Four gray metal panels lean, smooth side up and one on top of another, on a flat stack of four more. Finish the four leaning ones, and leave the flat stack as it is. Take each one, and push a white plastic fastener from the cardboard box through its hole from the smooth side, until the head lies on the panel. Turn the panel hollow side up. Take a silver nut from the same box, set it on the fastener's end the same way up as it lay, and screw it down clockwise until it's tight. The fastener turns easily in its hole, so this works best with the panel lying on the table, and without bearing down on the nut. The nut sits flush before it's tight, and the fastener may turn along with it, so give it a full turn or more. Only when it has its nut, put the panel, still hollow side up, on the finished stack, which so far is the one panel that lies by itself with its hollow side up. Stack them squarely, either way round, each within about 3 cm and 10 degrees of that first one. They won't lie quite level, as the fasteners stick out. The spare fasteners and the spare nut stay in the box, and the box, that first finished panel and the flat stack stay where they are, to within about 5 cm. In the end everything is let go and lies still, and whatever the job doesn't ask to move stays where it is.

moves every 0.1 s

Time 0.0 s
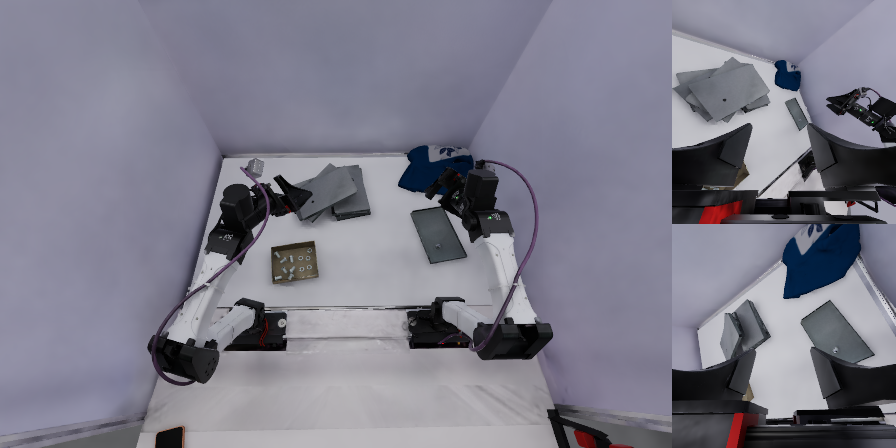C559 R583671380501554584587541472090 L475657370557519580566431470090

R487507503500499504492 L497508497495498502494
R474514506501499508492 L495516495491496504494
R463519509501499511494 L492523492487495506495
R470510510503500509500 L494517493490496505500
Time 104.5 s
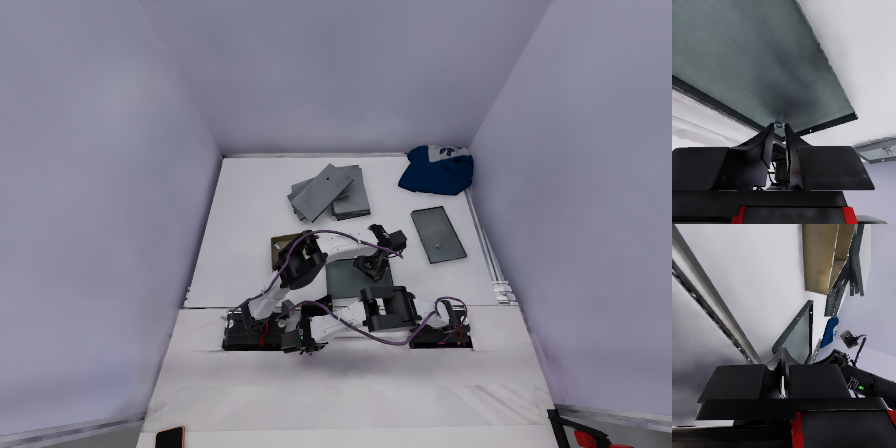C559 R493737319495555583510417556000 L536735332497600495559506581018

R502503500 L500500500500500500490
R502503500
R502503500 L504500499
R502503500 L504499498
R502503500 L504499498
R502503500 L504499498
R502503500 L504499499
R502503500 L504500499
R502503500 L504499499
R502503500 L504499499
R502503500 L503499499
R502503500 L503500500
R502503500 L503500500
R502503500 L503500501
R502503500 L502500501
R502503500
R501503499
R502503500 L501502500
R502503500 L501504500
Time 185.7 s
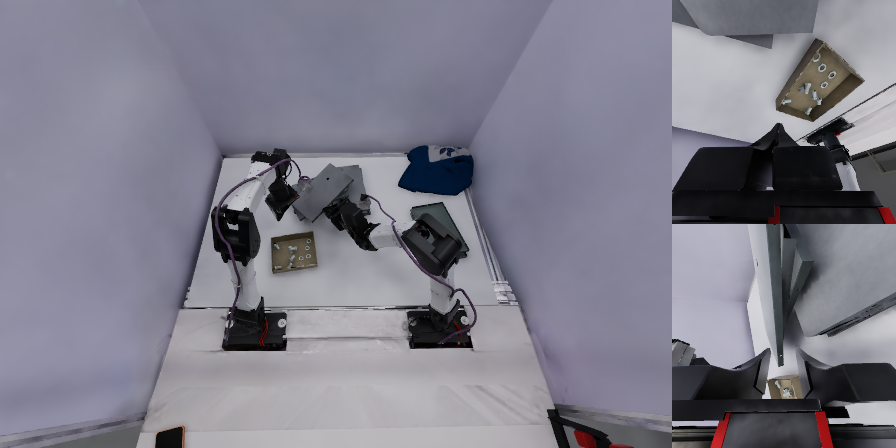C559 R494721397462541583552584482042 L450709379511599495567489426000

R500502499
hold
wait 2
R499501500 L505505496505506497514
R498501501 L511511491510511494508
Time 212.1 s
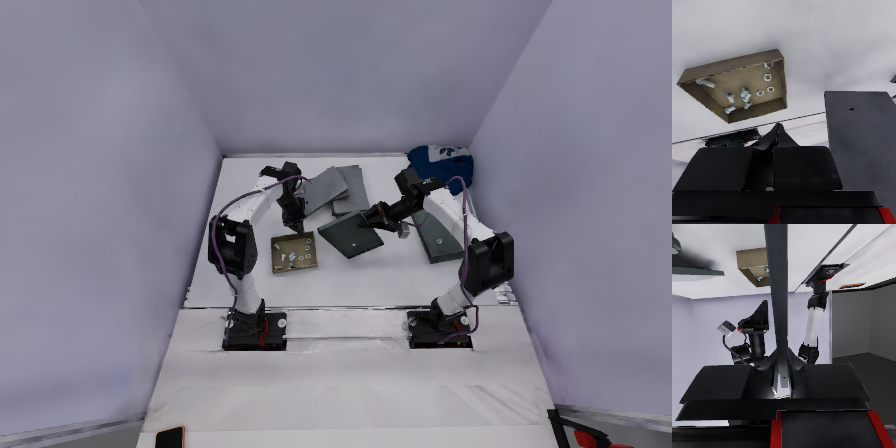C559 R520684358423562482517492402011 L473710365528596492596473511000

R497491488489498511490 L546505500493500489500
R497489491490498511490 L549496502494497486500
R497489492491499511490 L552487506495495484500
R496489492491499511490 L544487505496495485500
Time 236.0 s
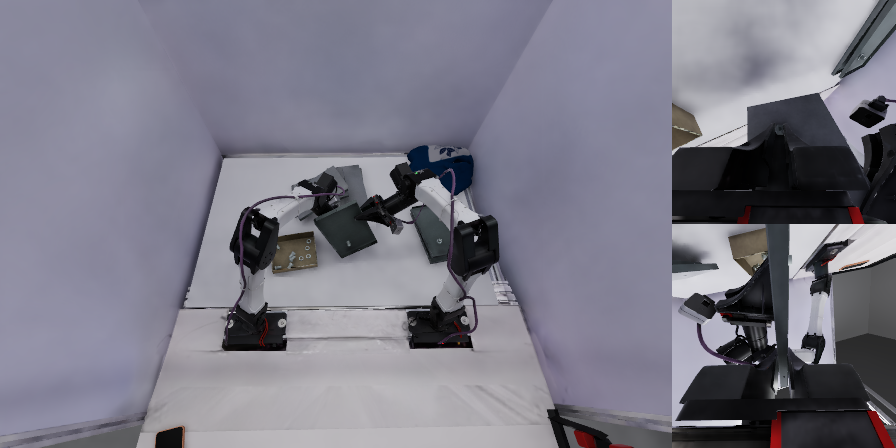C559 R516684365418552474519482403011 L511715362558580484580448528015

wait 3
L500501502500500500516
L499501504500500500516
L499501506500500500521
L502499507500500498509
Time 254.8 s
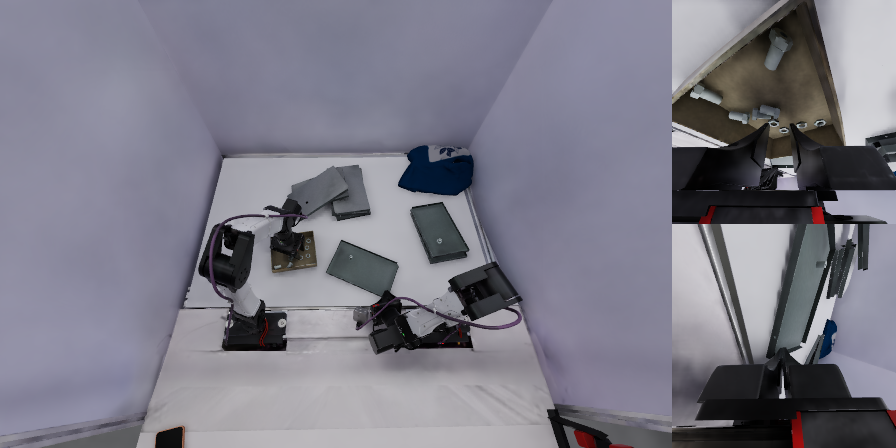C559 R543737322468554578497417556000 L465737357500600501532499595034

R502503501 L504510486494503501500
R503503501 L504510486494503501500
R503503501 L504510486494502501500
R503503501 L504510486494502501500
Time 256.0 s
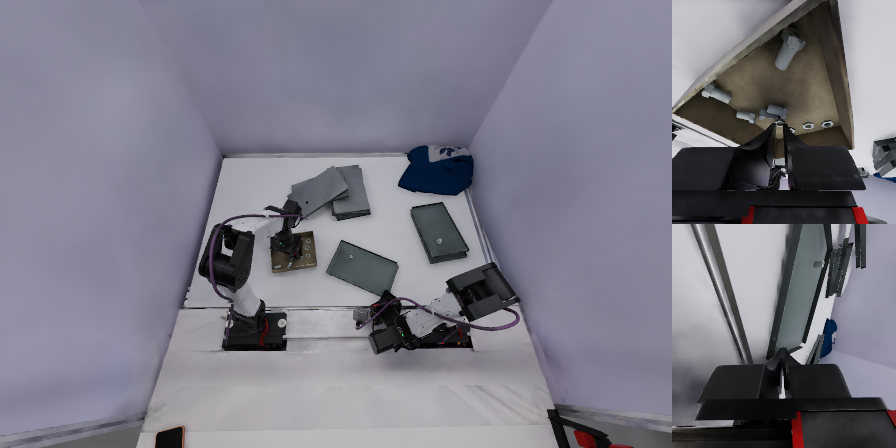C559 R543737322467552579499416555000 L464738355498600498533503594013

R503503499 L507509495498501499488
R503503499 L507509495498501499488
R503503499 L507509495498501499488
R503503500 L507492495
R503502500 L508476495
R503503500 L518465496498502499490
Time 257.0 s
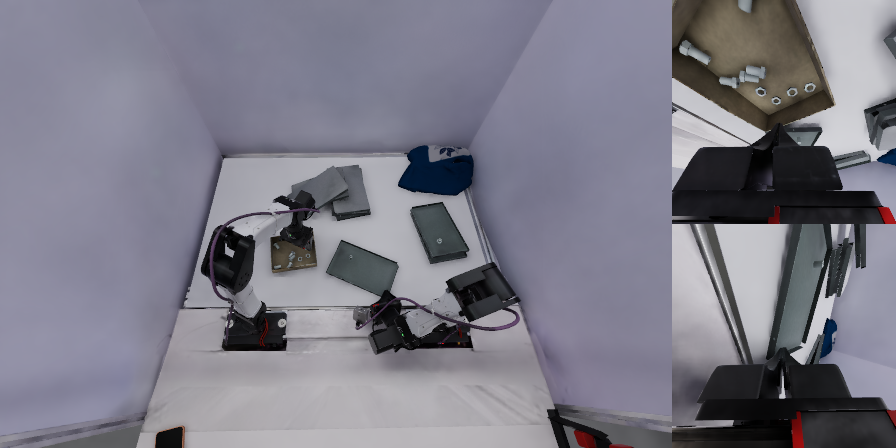C559 R543737322467552579500416555000 L475726358499600503540498591000

R503502500 L500500500500500500500
R503502500 L493504499
R502501499 L505494500
R502502499 L509493499500502497500
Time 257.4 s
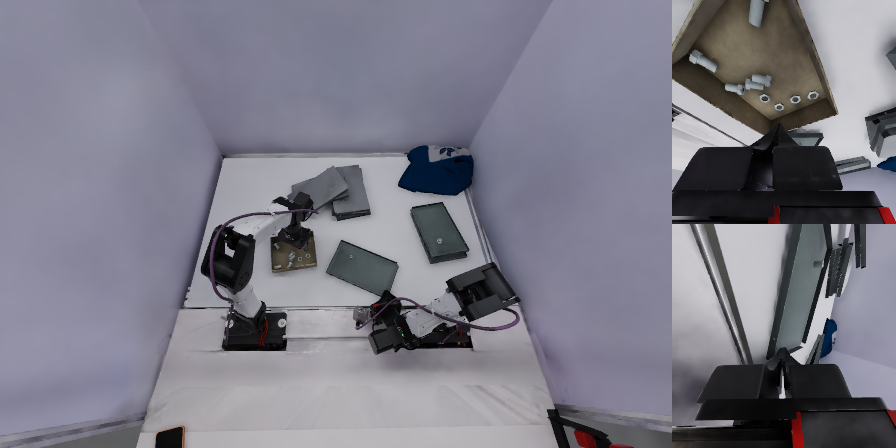C559 R543737322467552579500416555000 L472728358495600502538500592000

R502502500 L509493499500502497500
R502502500 L509494499500502497500
R502502500 L509493499500502497500
R502501499 L509494499500501497500
R502502500 L507494499
R502502500 L505496499
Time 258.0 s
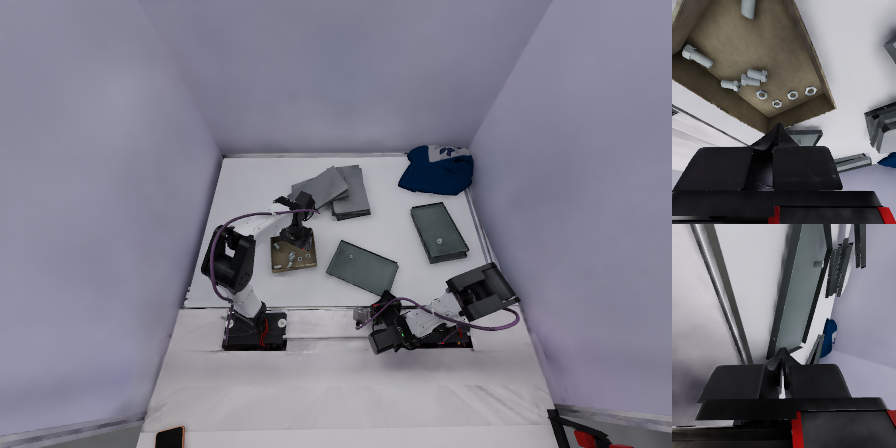C559 R543737322467552579500416555000 L473727358497600503539499592000

R502502500 L503497498
R502502499 L501498499
R502501499
R502502500
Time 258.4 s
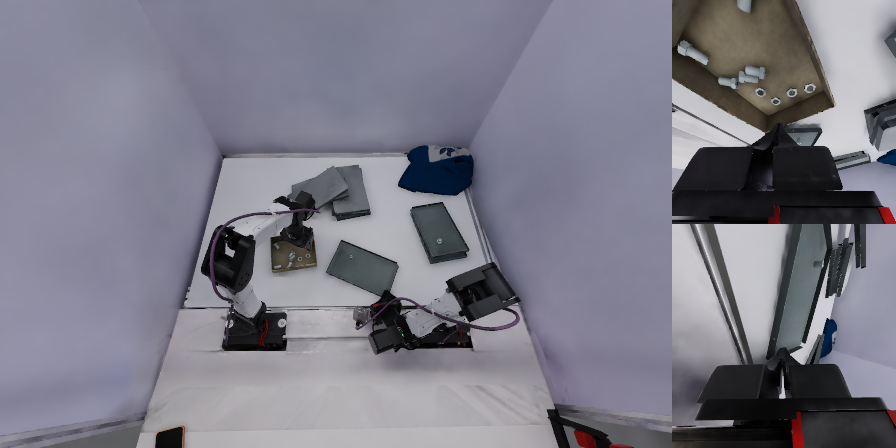C559 R543737322467552579500416555000 L474727358498600502539499592000

R502502500
R502502500
R502501499 L499503499499499500514
R502502500 L498506499499499500508
R502502500 L498510498498498500512
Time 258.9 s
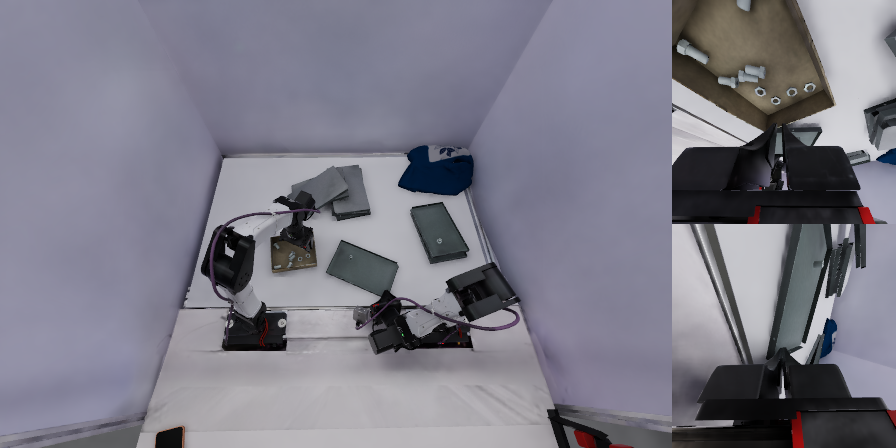C559 R543737322467552579500416555000 L474727358499600502539498592009

R502502500 L497514497498498500500
R502501499 L496517496497497500511
R502501499 L494521495496497501508
R502502500 L494522495496496501513
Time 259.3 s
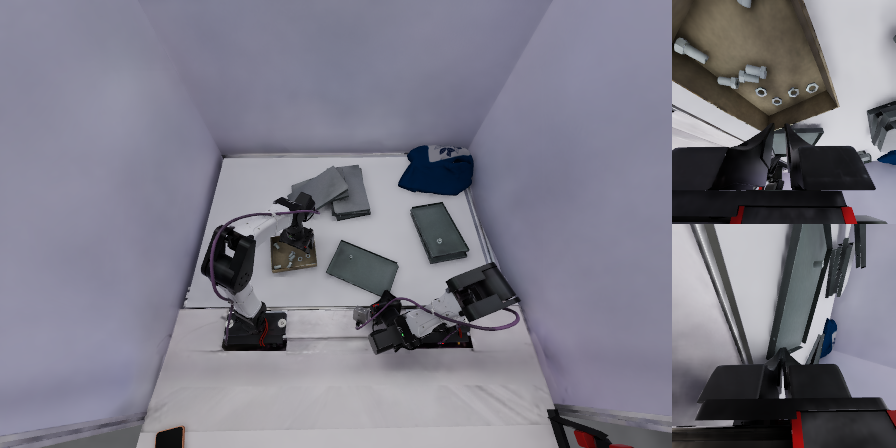C559 R543737322467552579500416555000 L475728357500600502539499592020

R502502500 L494523496496496501508
R502502500 L494526496496496501510
R502502499 L494526496496496501505
R502501500 L494526497496496501500
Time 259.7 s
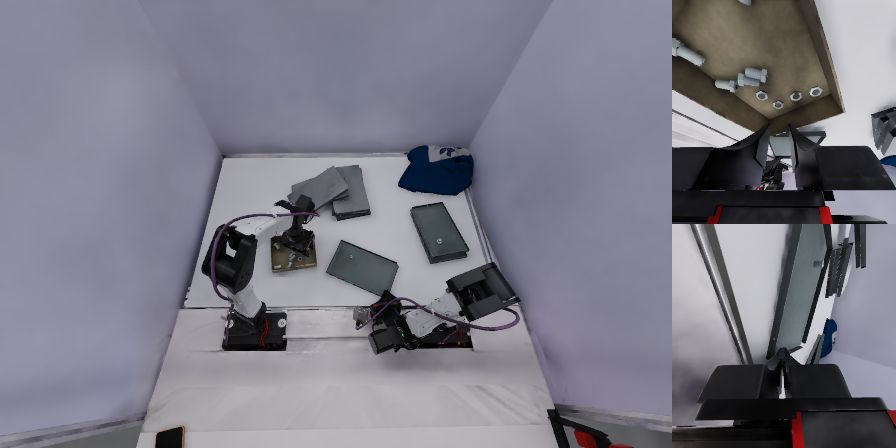C559 R543737322467552579500416555000 L475731356500600501539499592030

R502502500 L494525497496496501500
R502502500 L494524498497496501500
R502502499 L494525498497497501500
R502502499 L494524497497497502500
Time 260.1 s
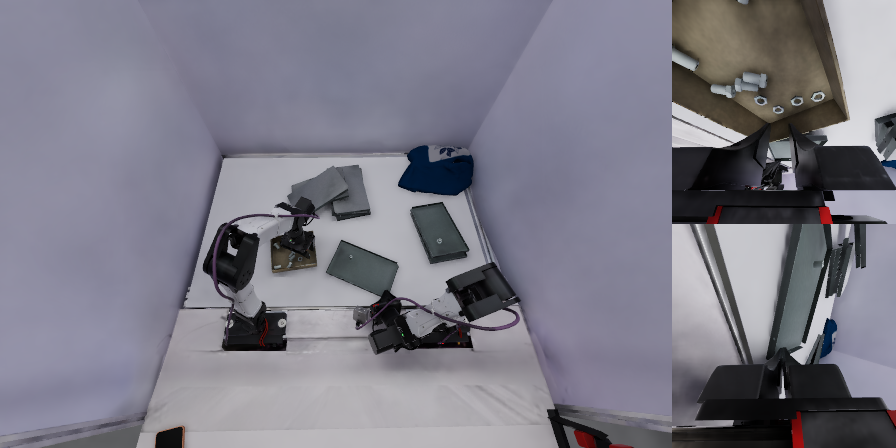C559 R543737322467552579500416555000 L475734356501600501539499592030

R502501500 L494521498497497502500
R502502500 L494518497497497502500
R502502500 L494516497496497502500
R502502499 L493516496496497502500
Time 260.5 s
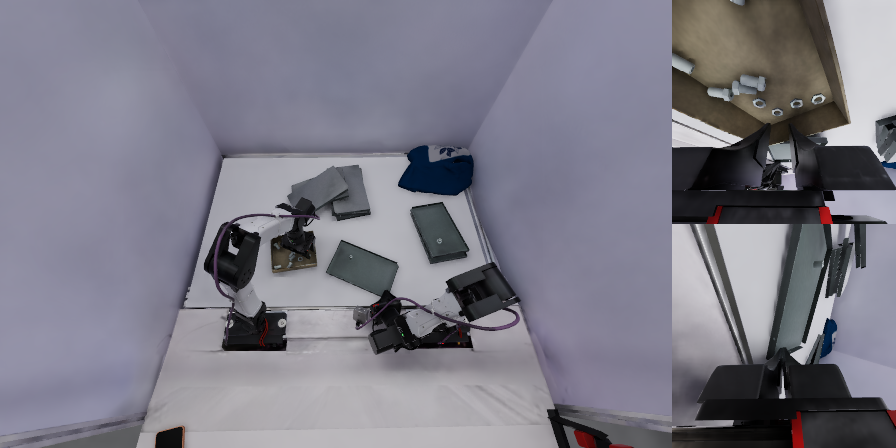C559 R543737322467552579500416555000 L475735357501600501539499592030

R502502500 L493516496496497502500
R502502500 L493515496497497502500
R502502500 L494513496497497502500
R502502499 L496508498498498501500
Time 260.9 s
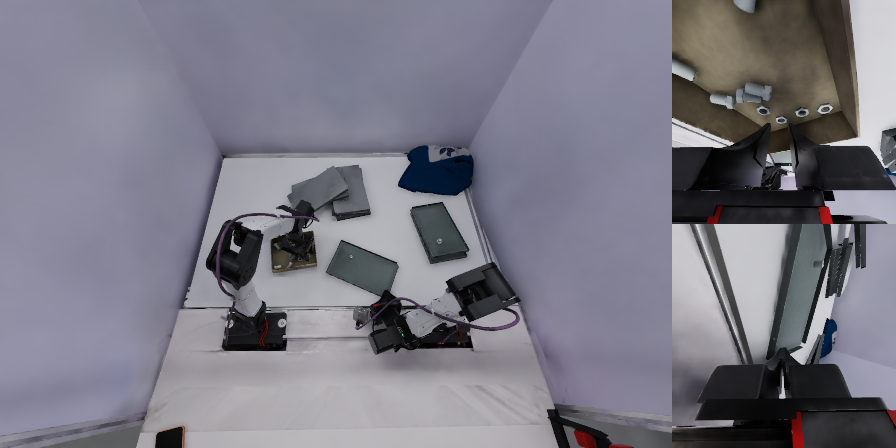C559 R543737322467552579500416555000 L474738355499600498537502593030

R502501499 L498503500
R502501500
R502502500
R502502500
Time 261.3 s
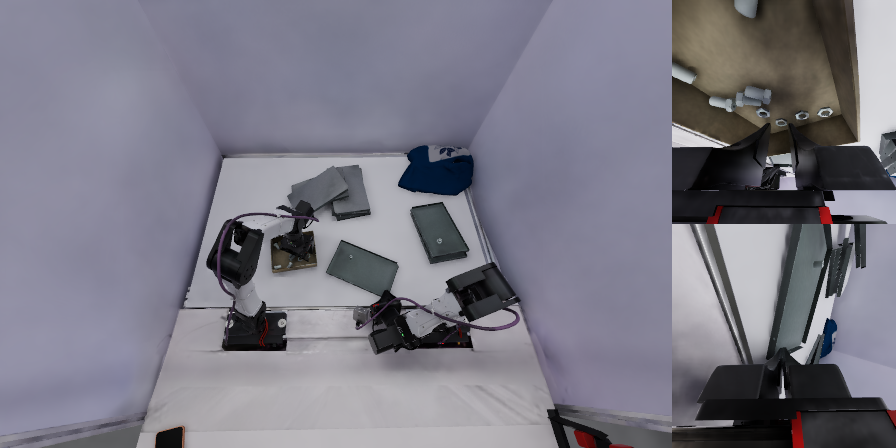C559 R543737322467552579500416555000 L473739356499600498536502593030

R502501499
R502502500
R502502500 L500500501
R502502500 L499501502500499500500
R502501499 L499503502499499501494
R502501499 L499505502498499501494
R502502500 L500504502498500501470
R502502500 L500502502499500501474
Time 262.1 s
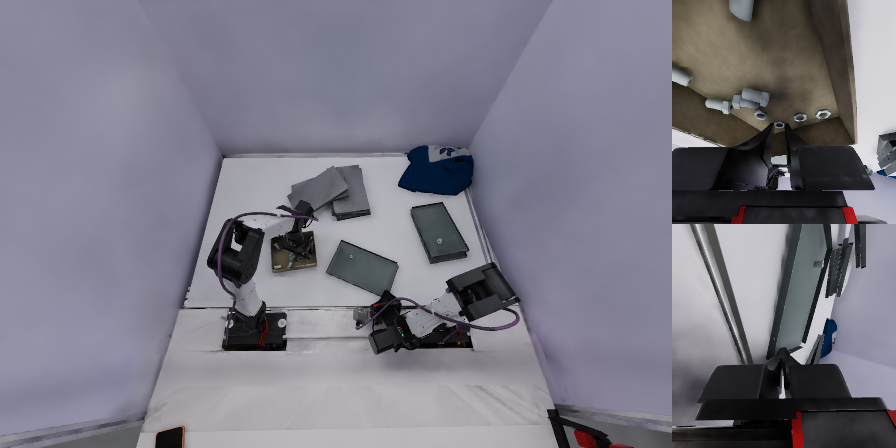C559 R543737322467552579500416555000 L473739357500600498535502594018

R502502500 L500502500499500501483
R502501500 L499502500499500501483
R502502500 L499502500499500501483
R502502500 L500483501
R502502499 L501463500
R502502499 L510445500499501501490
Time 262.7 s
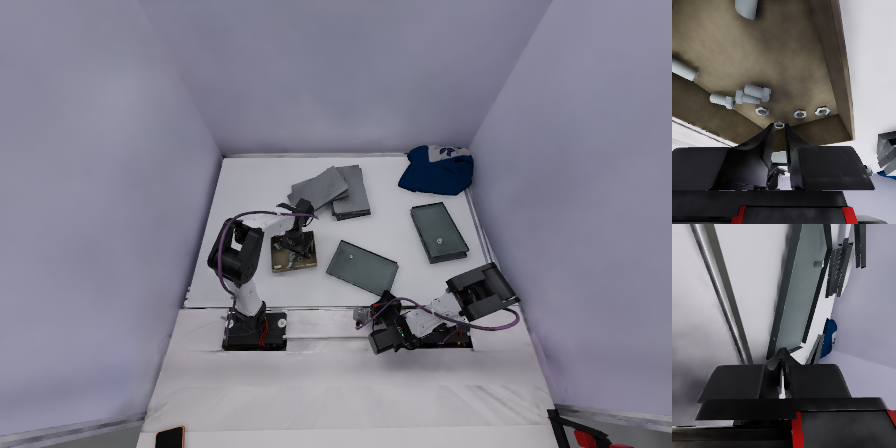C559 R543737322467552579500416555000 L473736357499600496535504594018

R502502499 L520432500501502500490
R502502500 L531428496501503500490
R502502500 L540429490500504500490
R502501500 L543448486499504501490
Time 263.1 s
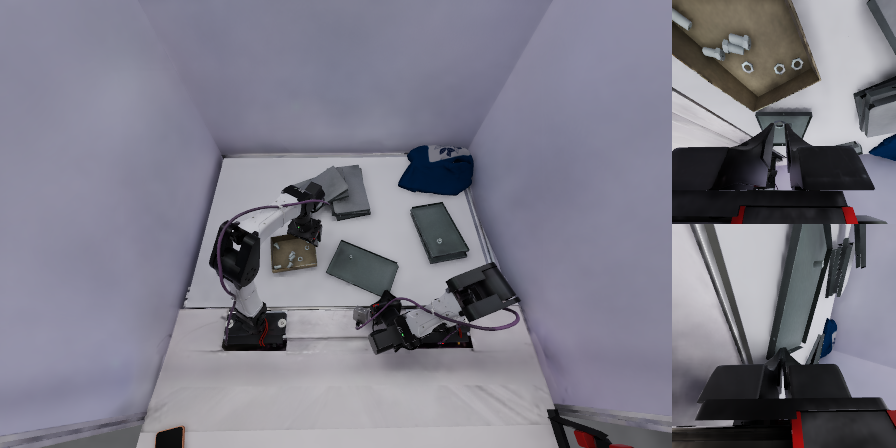C559 R543737322467552579500416555000 L484716361501600501538499593018

R502502500 L542469485498503502490
R502502500 L538489484496503503490
R502502500 L536506487496502503490
R502501499 L535514492499502501490
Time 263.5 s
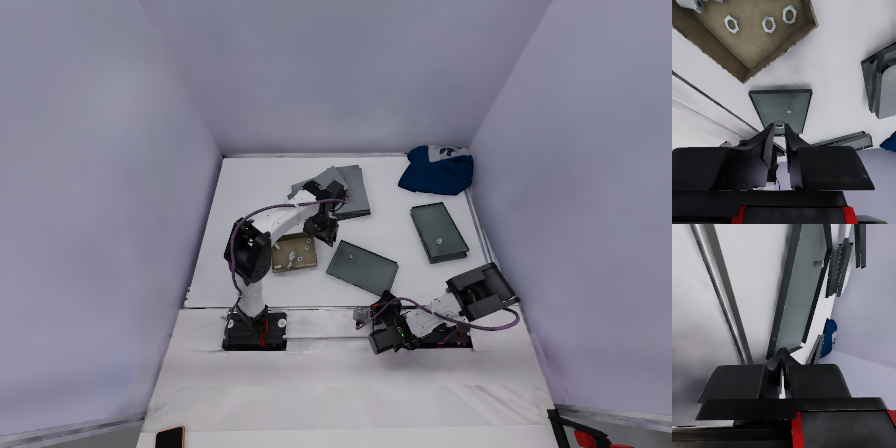C559 R543737322467552579500416555000 L497714357498600497542503591018

R502501499 L534517495
R502501499 L527512498502501499490
R502502500 L525511502503501498490
R502502500 L523508504504501497490
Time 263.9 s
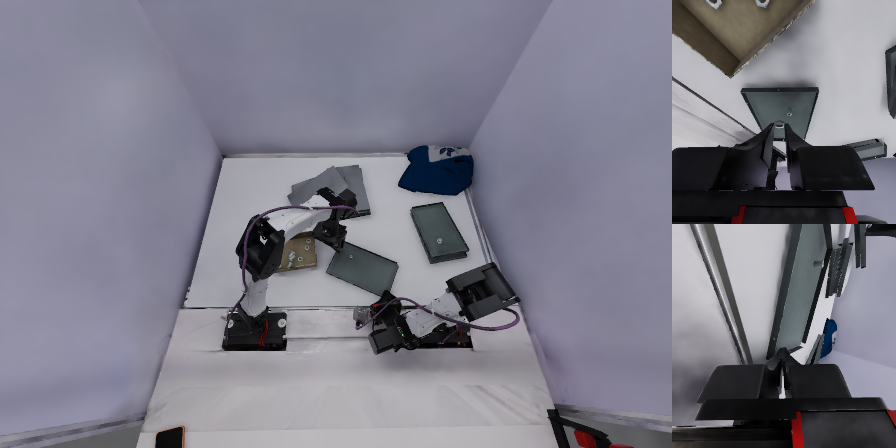C559 R543737322467552579500416555000 L503721356496600495542506590018

R502502500 L522509504504502497490
R502502500 L522508503504502497490
R502501500 L520506502504502497490
R502502500 L517504502504502497490
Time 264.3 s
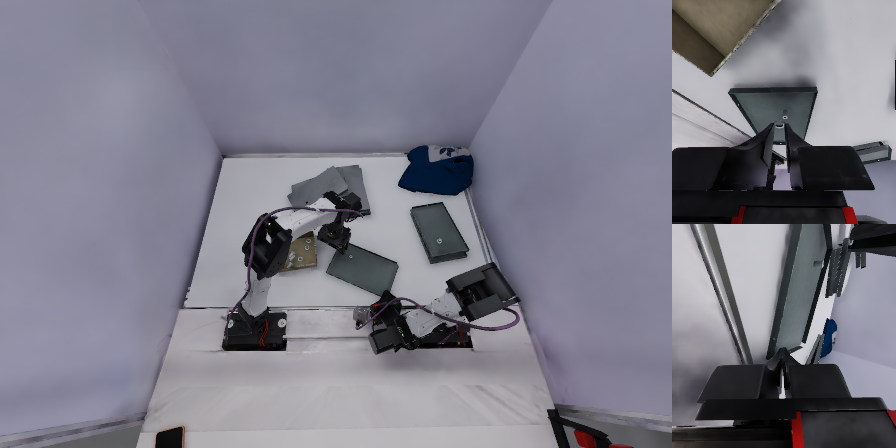C559 R543737322467552579500416555000 L506726356496600496543506590018

R502502499 L515502502503502497490
R502502499 L514502501503502497490
R502501499 L513503500502502498490
R502502500 L514503499502502498490
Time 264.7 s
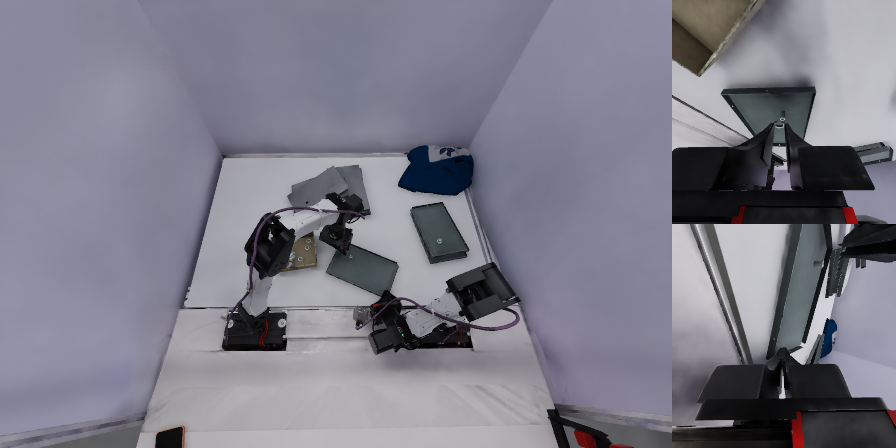C559 R543737322467552579500416555000 L508728356497600496543505590018

R502502500 L512502498502502498490
R502502500 L511499499503502498490
R502502500 L509496499503502498490
R502502500 L508496499502501498490
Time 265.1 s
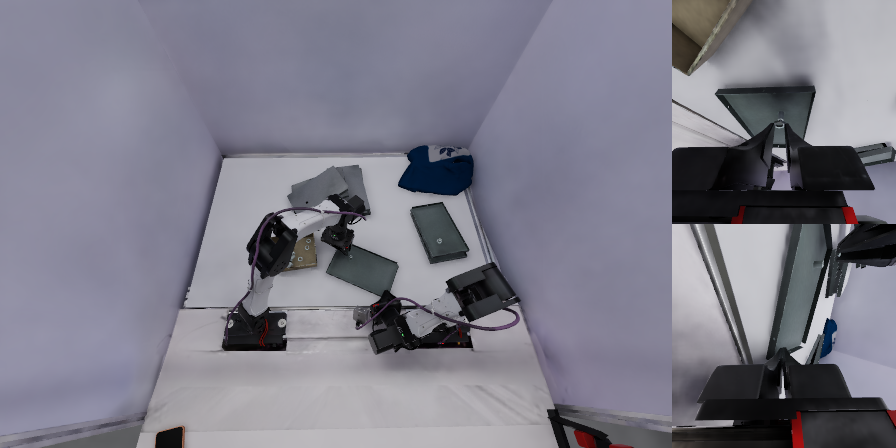C559 R543737322467552579500416555000 L509729356497600496544505590018

R502502500 L507496498
R502502499 L506496498
R502501499 L506496499
R502501500 L504496500
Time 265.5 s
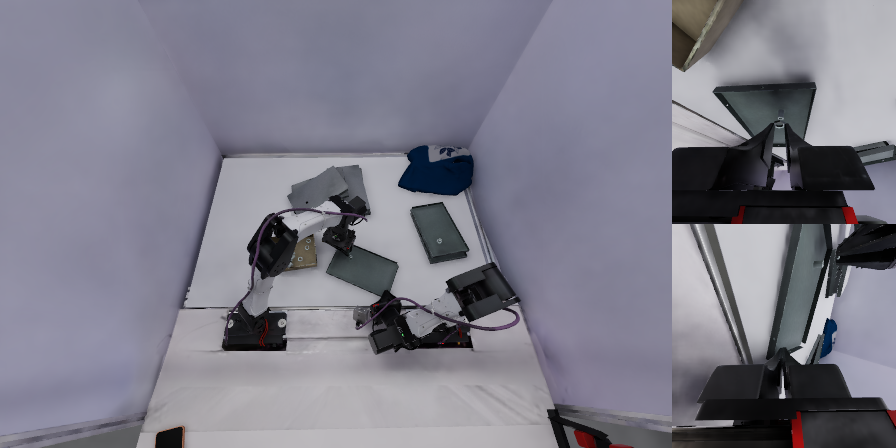C559 R543737322467552579500416555000 L510729356498600497544504590018

R502502500 L502496501
R502502500 L501496502
R502502499 L501496501
R502501500 L501496501
R502502500 L501496501
R502502500 L501496501
R502502499 L501496501
R502502499 L501497501
R502502500 L501497501
R502502500 L501497501
R502502500 L500497501
R502502500 L500497501
